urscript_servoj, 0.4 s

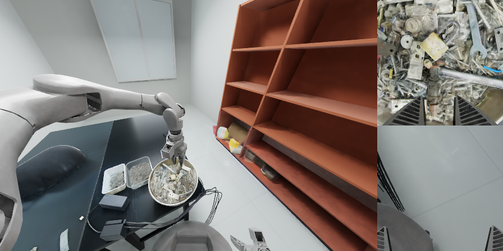R joints -105 -2 6 -117 1 -32 5, 203 -283 -177, 50 -2 -87, 0 -100 2, 119. L joints -48 34 113 -94 19 -51 -59, 458 89 135, 0 0 -100, 39 92 0, 35. Base. Camera 48 23 675, 84 1 -54, 1 -100 0
servoj([-1.8290, -0.0382, 0.1069, -2.0415, 0.0252, -0.5640, 0.0787]) # right
rq_move(2) # right
servoj([-0.8437, 0.5872, 1.9657, -1.6326, 0.3296, -0.8982, -1.0363]) # left
rq_move(180) # left
set_base([0.000, 0.000, 0.0000])

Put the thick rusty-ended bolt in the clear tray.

servoj([-0.8253, 0.5865, 1.9603, -1.6542, 0.3691, -0.9069, -1.0195]) # left
rq_move(177) # left
set_base([0.000, 0.000, -0.0001])
